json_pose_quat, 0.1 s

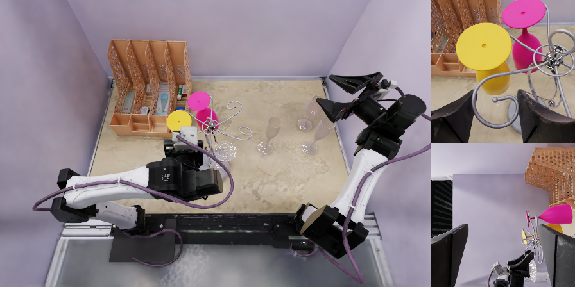R 299 -308 437, 84 55 0, -1 2 -100, 88. L 186 104 331, 99 6 -16, 4 -100 -8, 49. Camera -161 11 951, 49 0 -87, 0 -100 0
{"right": {"position": [0.299, -0.308, 0.437], "rotation": [0.625, -0.619, 0.343, -0.329], "gripper": 0.088}, "left": {"position": [0.186, 0.104, 0.331], "rotation": [0.043, -0.760, 0.008, -0.648], "gripper": 0.049}}

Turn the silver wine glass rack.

{"right": {"rotation": [0.625, -0.619, 0.344, -0.329]}, "left": {"position": [0.186, 0.102, 0.332], "rotation": [0.044, -0.761, 0.009, -0.647], "gripper": 0.006}}
